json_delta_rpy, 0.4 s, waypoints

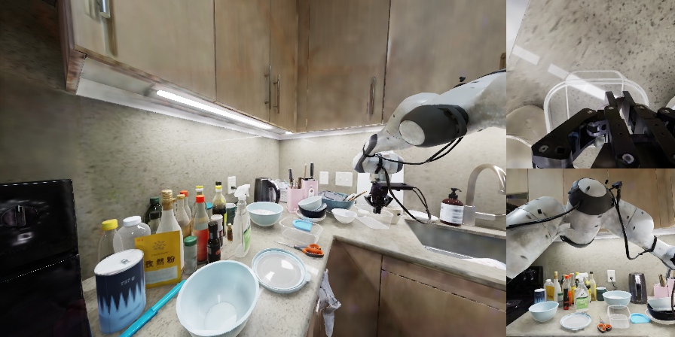R 536 -470 98, 3 -3 -100, 57 82 0, 13. Camera 176 480 391, 89 -46 -7, -46 -89 0

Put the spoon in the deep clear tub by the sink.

{"arm": {"position": {"x": 0.6, "y": -0.6, "z": -0.7}, "rotation": {"roll": 0.1, "pitch": -0.4, "yaw": 0.3}, "grip": 0.00}}
